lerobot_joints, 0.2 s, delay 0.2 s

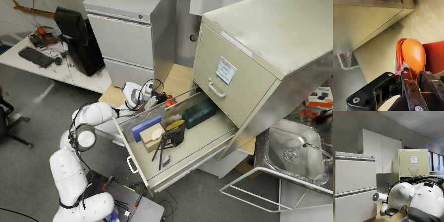R joints 48 51 -55 -90 -23 145 -1, 798 -45 119, 44 -70 -56, -28 49 -82, 14. Camera 109 -350 1113, 51 24 -83, 42 -91 0
{"j1.pos": 47.9, "j2.pos": 51.3, "j3.pos": -55.1, "j4.pos": -90.3, "j5.pos": -22.6, "j6.pos": 145.3, "j7.pos": -0.8, "grip.pos": 16}

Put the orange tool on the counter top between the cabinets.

{"j1.pos": 46.4, "j2.pos": 52.8, "j3.pos": -53.9, "j4.pos": -88.5, "j5.pos": -22.2, "j6.pos": 145.0, "j7.pos": 0.6, "grip.pos": 0}
